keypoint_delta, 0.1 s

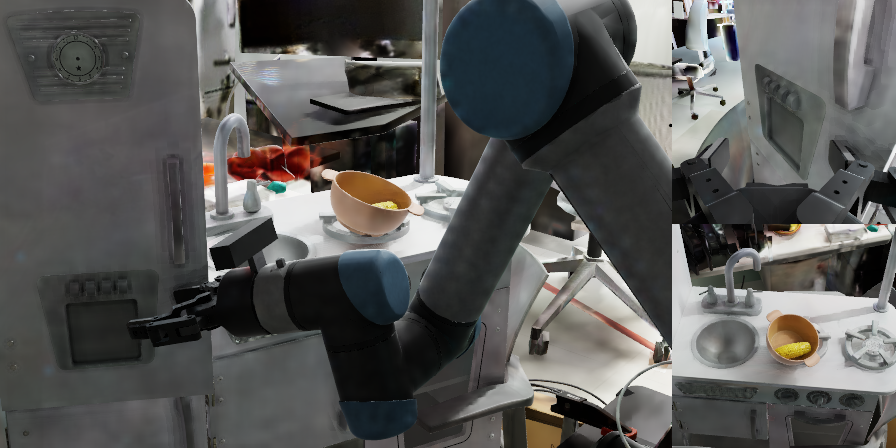R -203 520 1066, -86 31 41, 43 1 90, 85. Camera 835, 0 36 93, 100 0 0

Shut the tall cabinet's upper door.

R507499530500503477489502491
